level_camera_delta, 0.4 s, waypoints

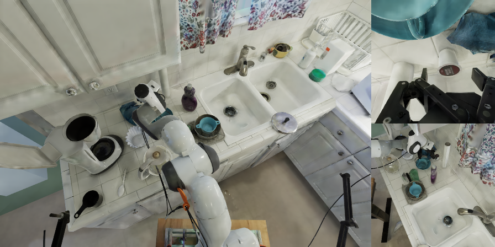R -234 947 739, -7 85 52, -99 0 -14, 75. Camera 1205, -1 86 51, 100 1 0

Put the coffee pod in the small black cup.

R492519520503503501501
